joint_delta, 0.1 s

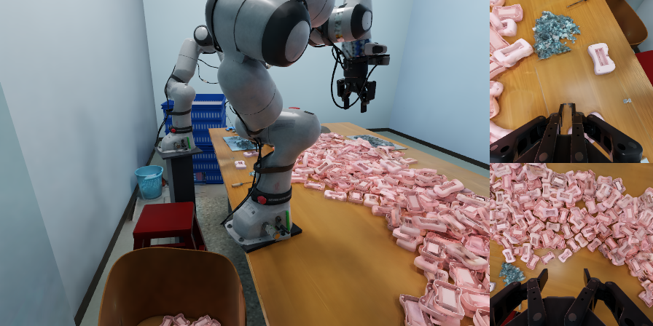R joints 33 -55 -23 -149 -22 106 23, 340 -469 359, 18 0 -98, -2 -100 0, 70. L joints 10 21 -51 -143 -17 157 100, 308 99 50, -23 -33 -92, -83 56 1, 17. Camera -464 -1113 527, 46 81 -36, 87 -49 0

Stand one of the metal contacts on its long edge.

R500500500500500500500501 L551560465502473527551483
